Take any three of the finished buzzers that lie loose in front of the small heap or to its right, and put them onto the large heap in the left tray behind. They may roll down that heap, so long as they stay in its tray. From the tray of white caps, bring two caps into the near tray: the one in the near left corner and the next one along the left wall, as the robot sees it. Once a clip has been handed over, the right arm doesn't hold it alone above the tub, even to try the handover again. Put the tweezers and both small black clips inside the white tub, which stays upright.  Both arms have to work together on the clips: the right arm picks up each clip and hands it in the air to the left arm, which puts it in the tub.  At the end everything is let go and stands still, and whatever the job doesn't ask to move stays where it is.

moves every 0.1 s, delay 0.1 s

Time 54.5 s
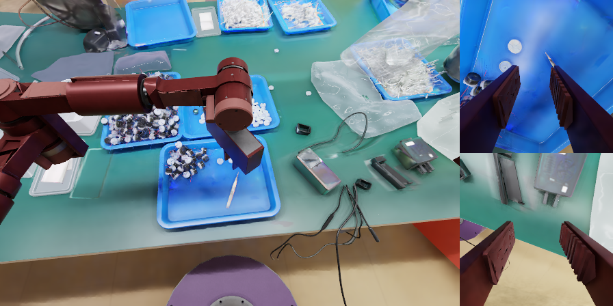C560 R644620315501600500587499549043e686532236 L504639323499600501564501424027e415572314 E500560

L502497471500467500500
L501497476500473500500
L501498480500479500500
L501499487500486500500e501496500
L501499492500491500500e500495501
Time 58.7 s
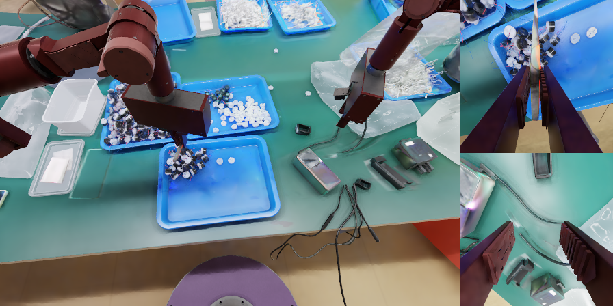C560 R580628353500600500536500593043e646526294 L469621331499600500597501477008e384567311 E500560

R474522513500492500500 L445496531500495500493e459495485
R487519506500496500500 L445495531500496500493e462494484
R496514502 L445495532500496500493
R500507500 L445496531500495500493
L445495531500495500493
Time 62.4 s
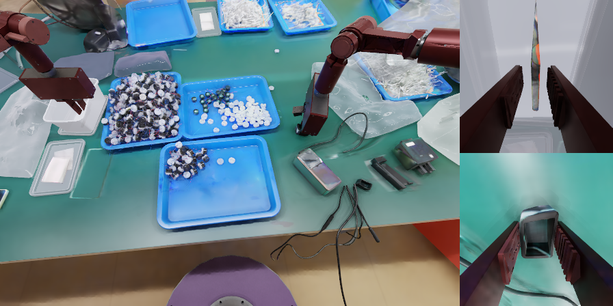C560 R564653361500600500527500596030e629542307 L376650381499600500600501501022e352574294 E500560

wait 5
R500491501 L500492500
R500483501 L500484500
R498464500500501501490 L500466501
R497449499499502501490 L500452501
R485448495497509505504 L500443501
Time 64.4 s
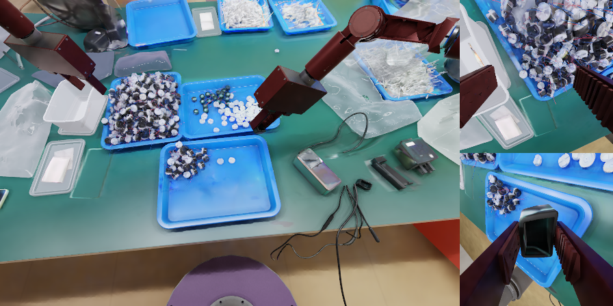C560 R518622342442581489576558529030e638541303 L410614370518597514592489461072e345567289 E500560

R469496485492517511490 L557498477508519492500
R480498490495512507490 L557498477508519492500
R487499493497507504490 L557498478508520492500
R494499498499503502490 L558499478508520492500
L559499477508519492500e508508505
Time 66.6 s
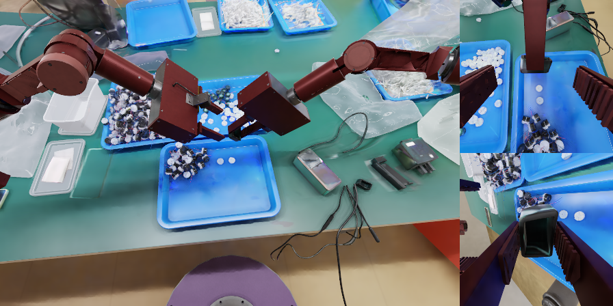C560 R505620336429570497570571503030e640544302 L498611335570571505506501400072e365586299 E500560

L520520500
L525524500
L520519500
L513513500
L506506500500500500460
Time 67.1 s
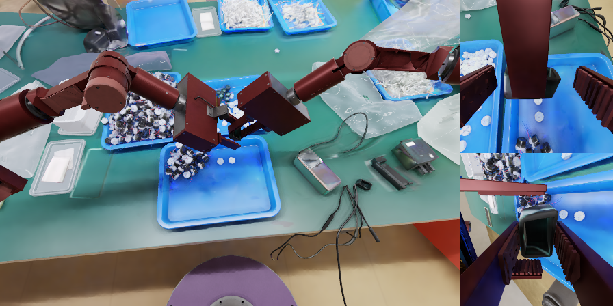C560 R505620336429570497570571503030e640544302 L508620335570571504505501400072e371590301 E500560

L502501500500500500460
L500499500500500500477
L500500500500500500483
L500500500500500500483
L500500500500500500483
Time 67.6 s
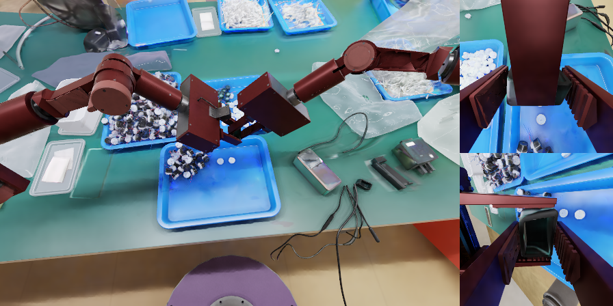C560 R505620336429570497570571503030e640544302 L508622336570571505505502400047e372590301 E500560

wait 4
R500500500500500500514
R500500500500500500514
R500500500500500500506
hold
hold
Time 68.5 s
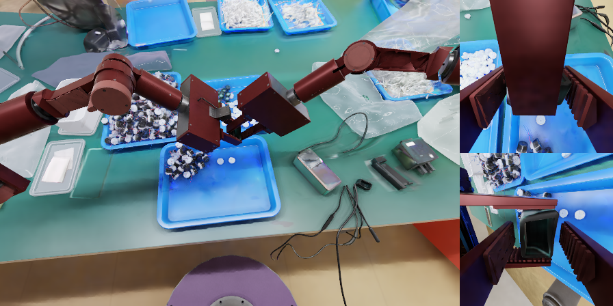C560 R505620336429570497570571503043e641543302 L508621336570571505505502400046e372590301 E500560

hold
R505494500
R511488500
R525478501
R535470501500499499500
R544479496503495495500 L494495501
R550490490505490491500 L488491501
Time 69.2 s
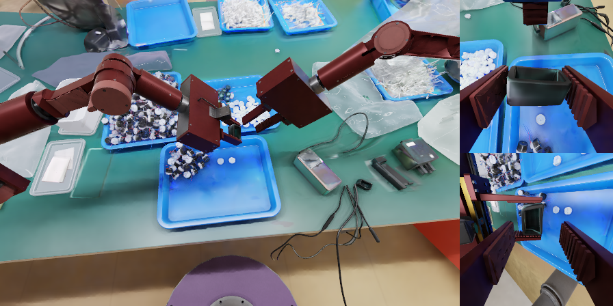C560 R517611336430572496571570505043e649539296 L508621336570571504505501400046e371590301 E500560

R555501484506486488500 L474483504
R559508482508484487500 L462475507
R561510480508484486500 L452479513500499502490
R561510480508484486500 L445486517500499504490
R560510480508483486500 L443494520500500505490
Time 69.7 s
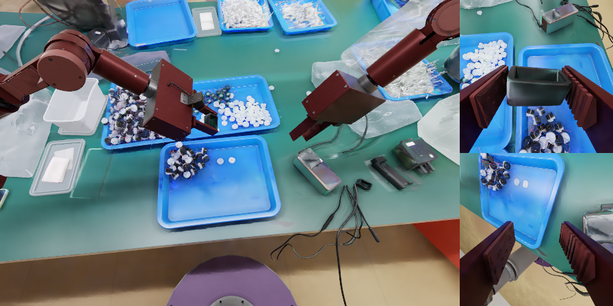C560 R547614326451586490580550534043e660531285 L491613339568573504505501400046e361586297 E500560

R560510480508484485500 L443499522500500506490
R561509480508484485500 L443501522500500506490
R561509480508483486500 L443501522500500506490
R560510481508483486500 L443501522499500506490
R560510481508484486500 L443501522499500506490
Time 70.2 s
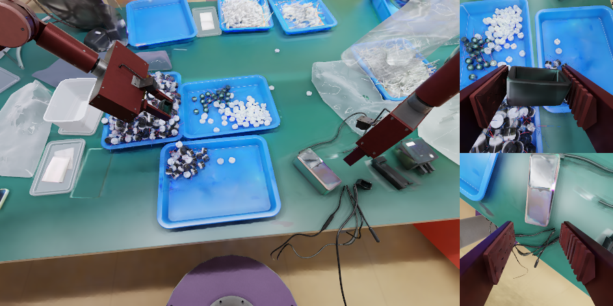C560 R579620315479598493574521565043e669526271 L461613351560580504504501400046e350581291 E500560

R552515483507486488500 L443501522500500506490
R544519486506488490500 L443501522500500506490
R528526490503493493500 L443500522500500506490
R515531494502497496500 L443500522500500506490
R506525497 L444501522500500506490
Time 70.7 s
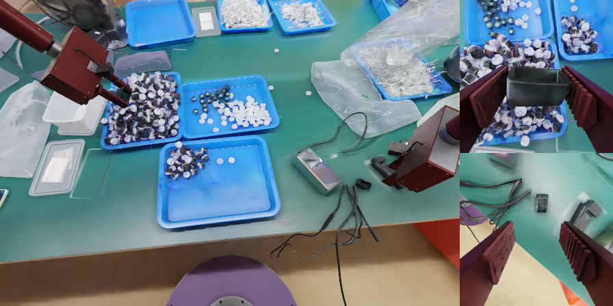C560 R602630307499600500560501580043e676526261 L430613362550586503503502400046e345576288 E500560

R502516499e497498505 L444501521499500506490
R501508499e496495503 L443501521499500506490
R500502499 L443501522500500507490
L447500521500500506490
L450500519500499505490
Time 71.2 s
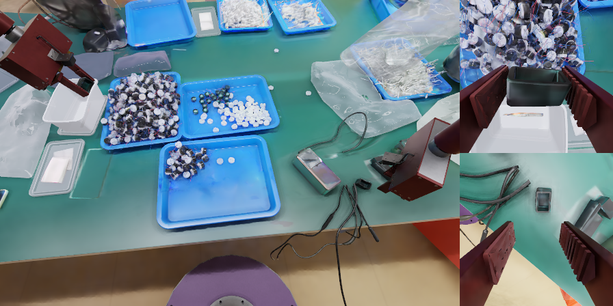C560 R603636306500600500559500581043e675526262 L400615374540592502502501400046e345570289 E500560

L462500515500500504490
L472500511500500503490
L479500508500500503490
L481500507
Re497494501 L490499504
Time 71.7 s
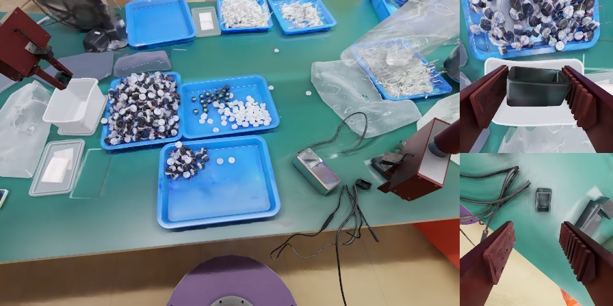C560 R603636306500600500559500581043e675526262 L383615380534594502502501400046e347566292 E500560

Re497494501 L498499501
hold
hold
hold
R497505505500500500494 L500507500
R493511510500501500494 L500515500
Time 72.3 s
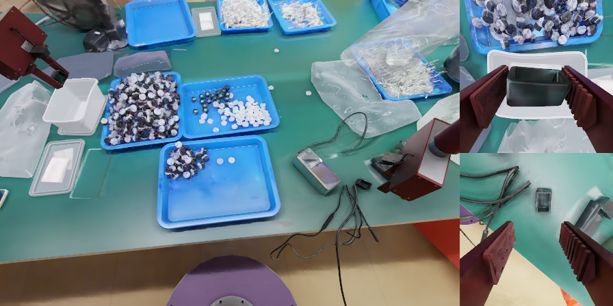C560 R602637307500600500559500580041e674525263 L381615381534594502502501400046e348566292 E500560

R491520512500502500500 L499530500
R490527512500502500500 L500541500
R494530506 L500547499
R499531501 L500549499
R501523499 L499543498
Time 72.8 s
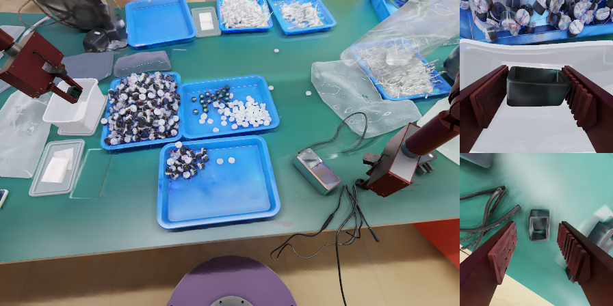C560 R599648312500600501561500579038e669528273 L382633381534594502502502400046e348573291 E500560

R500516499 L499536498
R499507500500500500479 L500524499
R500502500500500500479e496495503 L500515499
R500500500500500500491e497494502 L500506500500500500514
R500499501500500500493 L500501501500500500509
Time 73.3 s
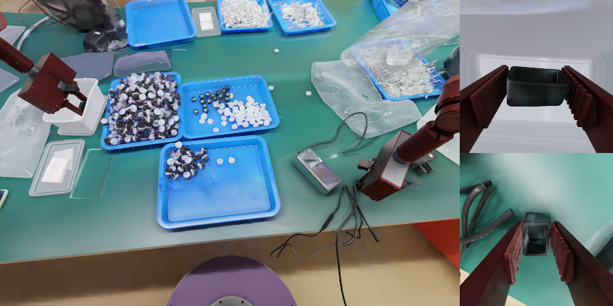C560 R599654312500600500562500579025e668530276 L381647381534594502502501400050e348579290 E500560

R500500501500500500493
R500500500500500500493
hold
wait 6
R500492500 L500492500
R500484500 L500484500
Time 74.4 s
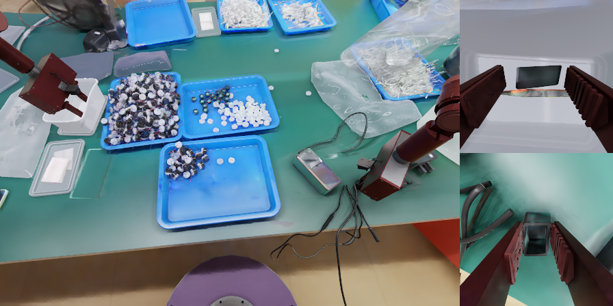C560 R599654312500600500562500579024e668529275 L381647381534594502502501400055e348578290 E500560

R499466501 L500465500
R497451501 L500449500
R486450505499504503490 L502443501
R476455507497507506490 L503444500
R461469510496510509504 L514457495501500499509
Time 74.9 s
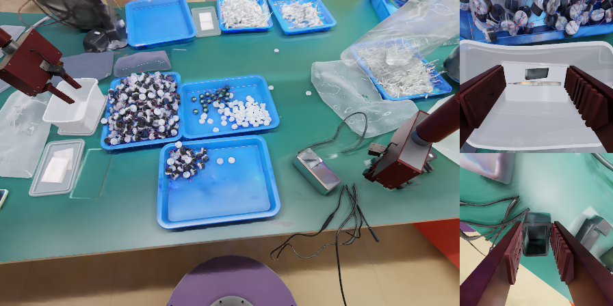C560 R595634313496600498564504577024e668523271 L381626381533594501502501400055e347571291 E500560

R448480513495513511500 L525468491501500497509
R441489514493514513490 L540482485500500495500
R439493514493514513490 L551493480500499495500
R438496514493515513504 L557498477500500494500
R437496514492515514500 L558498476500500494500
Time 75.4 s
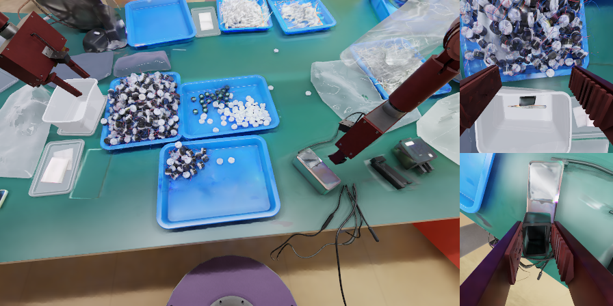C560 R567626320474596491578526556024e661525281 L401614374540592502503501400064e345570289 E500560

R437496514492514514490 L559498476500500494500
R438496514493515513490 L559499476501500494500
R438496514493515513504 L559499476501500493500
R438495514493515514500 L559499476500500493500
R440495514493514513490 L559498476500500494500
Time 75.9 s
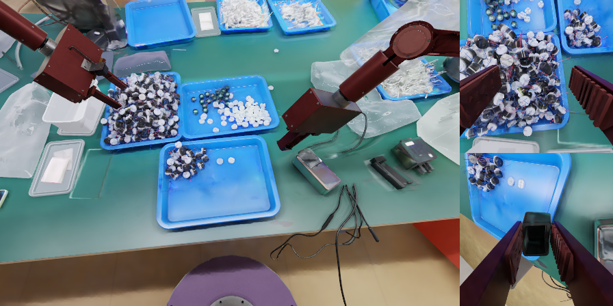C560 R534623328448585491580553528024e651533293 L432613361551586504504502400064e345576288 E500560

R442496513493513512490 L559498476500500494500
R453497510495511510504 L560498476500500494500
R465498507496508508500 L560498476500500494500
R475498505497506506490 L560498476501500493500
R481499504498505504490 L560498477501500493500
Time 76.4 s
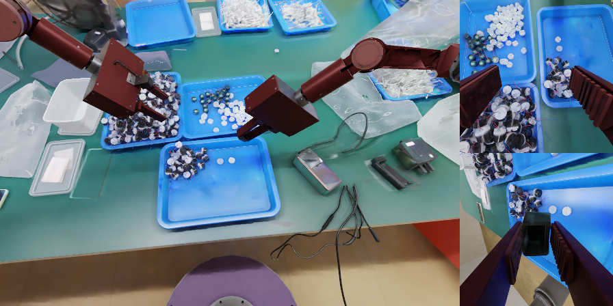C560 R510621334431573496572569506024e642541301 L464611349561579504505501400064e351581292 E500560

R490499502499502502504 L557498477500500494500e518503512
R497499500 L554498478500500495500e519502513
R500500500500500500490 L542499483500500496500
L533499486501500496500
R500500500500500500504 L525499490
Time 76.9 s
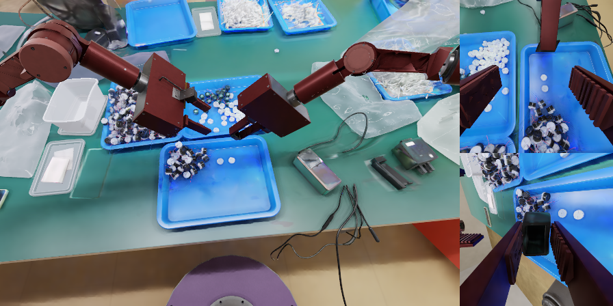C560 R506621335429570497570571503024e640542302 L491611339568573505506501400064e360584297 E500560

L521499491500500498500
R500499500500500500490 L511500496
L503500499
R500500500500500500504 L500500500
hold
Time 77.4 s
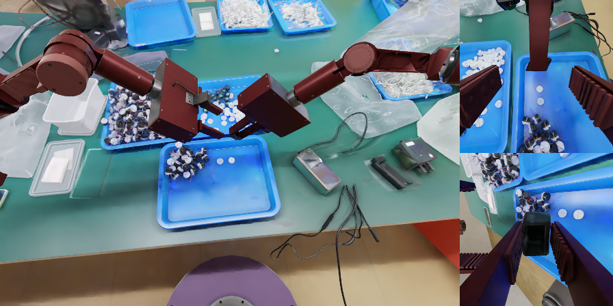C560 R506621335429570497570571503024e640542302 L498610336570571505506501400064e364585299 E500560

R500500500500500500490 L503503499498498500500
L507506499496496500500
R500499500500500500504 L514512499492493500500
L519517498489490499500
R500500500500500500490 L520518498493493499500
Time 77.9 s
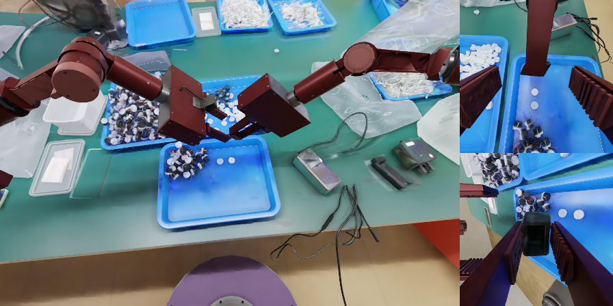C560 R506621335429570497570571503024e640542302 L502614335570571505515492401064e367586300 E500560

L518518499498497500500
R500499500500500500504 L513513500
L508508500
R500500500500500500490 L503503501500500500460
L501501500500500500460
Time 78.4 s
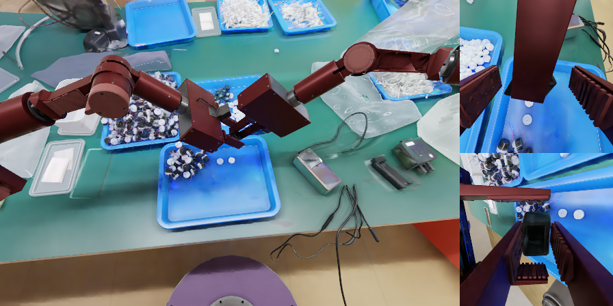C560 R506621335429570497570571503024e640542302 L508621335570571505519488403054e371589301 E500560

R500500500500500500504 L500499500500500500474
L500499500500500500479
R500499501500500500490 L500500500500500500479
L500500500500500500479
R500500500500500500504
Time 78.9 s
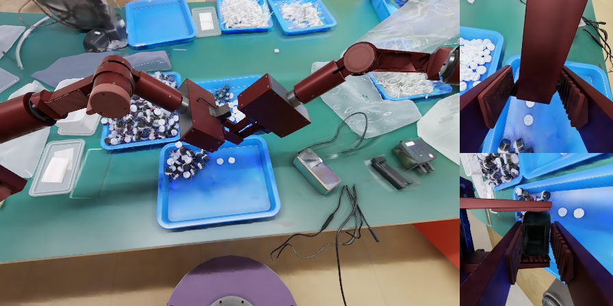C560 R506621335429570496570571503024e640542302 L509621335570571505519488403039e372589301 E500560

hold
R500500500500500500490
hold
R500499500500500500520
R500499500500500500520
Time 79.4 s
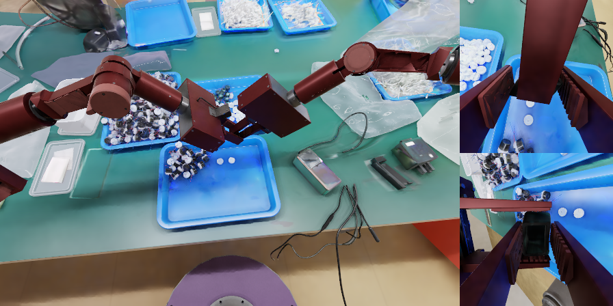C560 R506621335429570496570571503029e640542302 L509621335570571505519488403039e372589301 E500560

R500500500500500500508
hold
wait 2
R505495501
R510490501
R522479501
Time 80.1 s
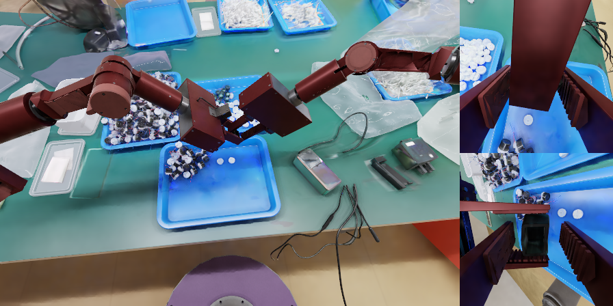C560 R507620336429570497570571502043e641541301 L509621335570571505519488403039e372589301 E500560

R533469501501500499500
R545473500501500493517 L494495501
R553481497501500489517 L488490502
R558490495501500485506 L472481505
R560496495501501482500 L458474507500500501490
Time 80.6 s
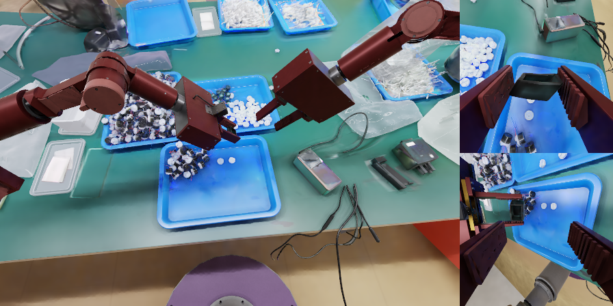C560 R528608335438578497578563503059e652531291 L505619336570571505519487403039e369588301 E500560

R560497494502500481500 L447480514500501505490
R560497493502500482500 L442488518500502508490
R558497493501500483500 L440494520500502509490
R555497494501500483500 L440499521501502510490
R544497496501500486500 L439501522501502511490
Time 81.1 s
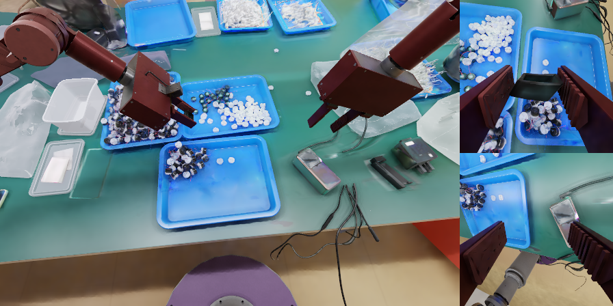C560 R559608331467594499594533504059e657517280 L476612343561579503517490402039e357580296 E500560

R535498496501500489500 L439501522501503511490
R523499497501500493500 L440500522501503511490
R515499498501500495500 L440500522500502511490
R507499499 L439501522500502511490
R502499500 L440501522501502510490
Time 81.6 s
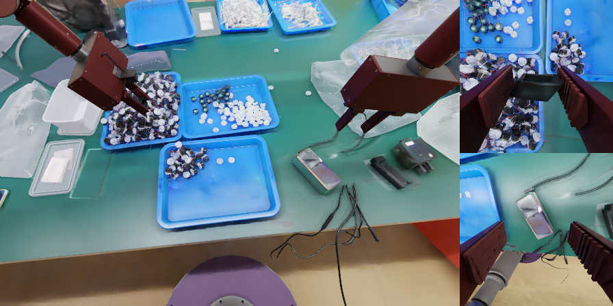C560 R573607329482598500598518504059e658512275 L444613355543590501513495401039e350572293 E500560

L440501522501502510490
L439501522501502511490
L440500522501503511490
L440501521501503511490
L440501521500502511490
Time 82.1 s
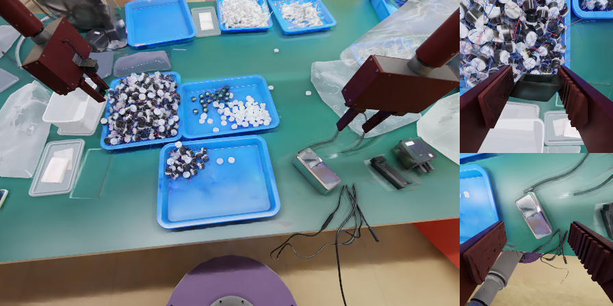C560 R574607329482598500598518504059e658511275 L413614366525597501508499400039e348566293 E500560

L440501521500502511490
L443500521501502511490
L445500520501502510490
L457500515501502507490
L469500511500501506490
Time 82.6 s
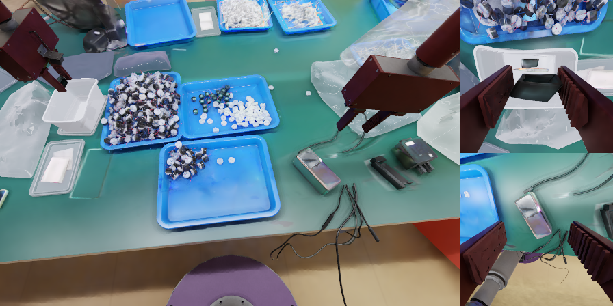C560 R574607329482598500598518504059e658511275 L382615377506600501504501400039e349561294 E500560

L476500509500501505490
L480500507500501504490
L489500504
L497499501
hold
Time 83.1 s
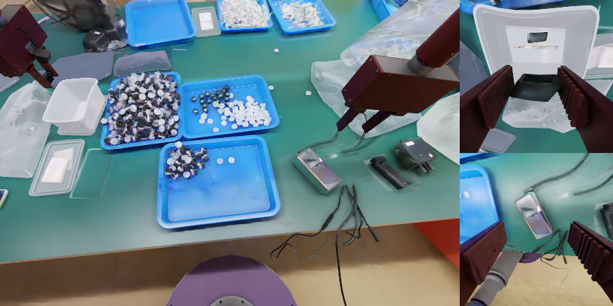C560 R574607329482598500598518504059e658511275 L372615381499600501502501400039e350559295 E500560

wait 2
L500508500
L500516500
L500532500
L499544500
L499551498
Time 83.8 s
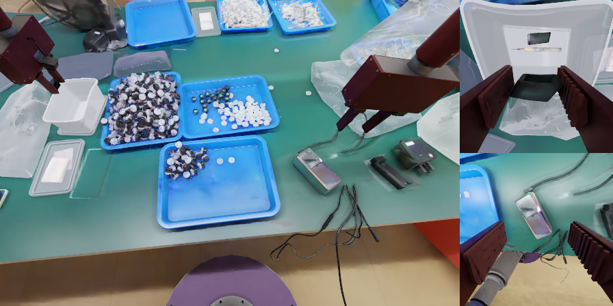C560 R574607329482598500598518504059e658511275 L372624381499600501501501400039e350563294 E500560

L500552498
L500546498
L499539499
L499527500
L499517499
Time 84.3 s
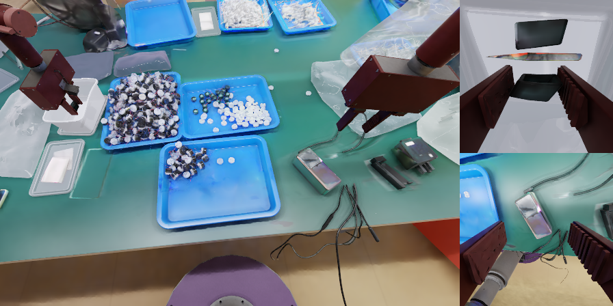C560 R574607329482598500598518504059e658511275 L372647381499600501502501400039e350572293 E500560

L500507499500500500514
L500501500501500500509
hold
hold
hold
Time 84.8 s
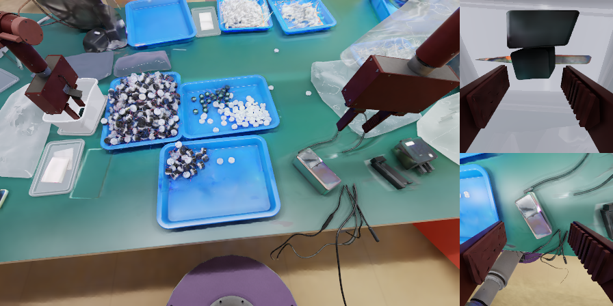C560 R574607329482598500598518504059e658511275 L372650381499600502501502400049e350574292 E500560

hold
hold
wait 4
L500492500
L500484500
L500467500
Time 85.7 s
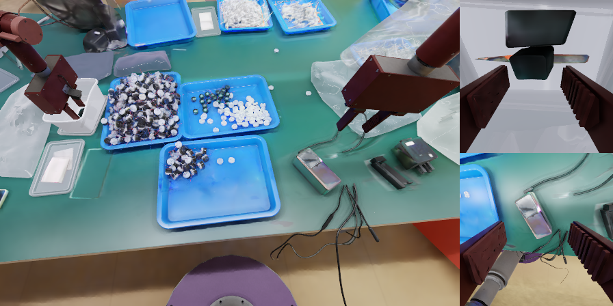C560 R574607329482598500598518504059e658511275 L372649381499600501501501400049e349573292 E500560

L500452501
L500443502
L500439501
L499446492500500500512
L499454484500500500512
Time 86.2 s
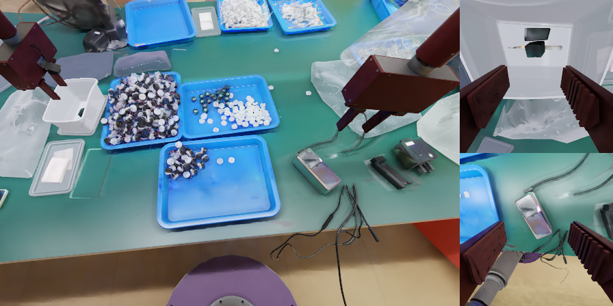C560 R574607329482598500598518504059e658511275 L372623380498600501501502400052e348563293 E500560

L497464470
L495470459
L493478461
L495483467
L497489478
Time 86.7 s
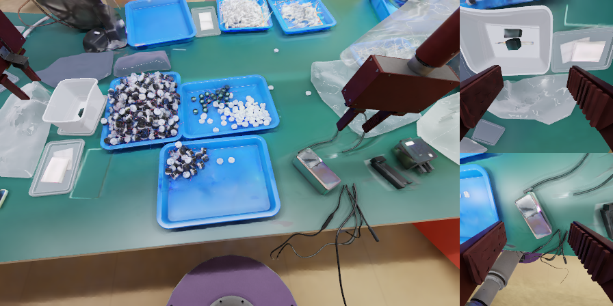C560 R574607329482598500598518504059e658511275 L370607363499600501501501400060e339559284 E500560

L497493487
L498497494
L500499498
hold
hold
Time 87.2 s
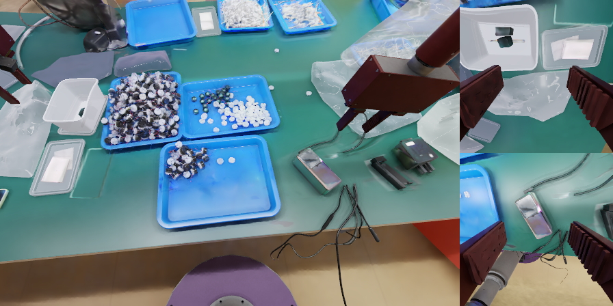C560 R574607329482598500598518504059e658511275 L369605358499600501501501400060e336559280 E500560

hold
hold
hold
hold
hold
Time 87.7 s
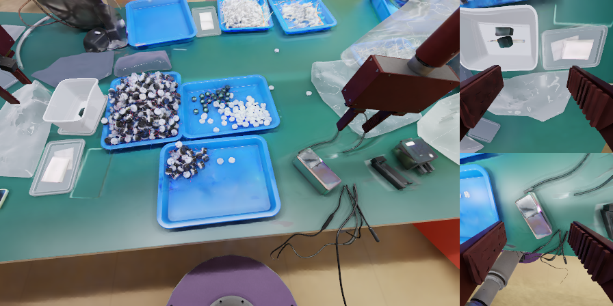C560 R574607329482598500598518504059e658511275 L369605358499600501501501400060e336559280 E500560

hold
hold
hold
hold
hold
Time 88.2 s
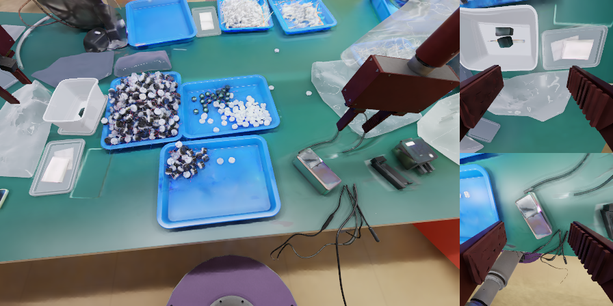C560 R574607329482598500598518504059e658511275 L369605358499600501501501400060e336559280 E500560

done
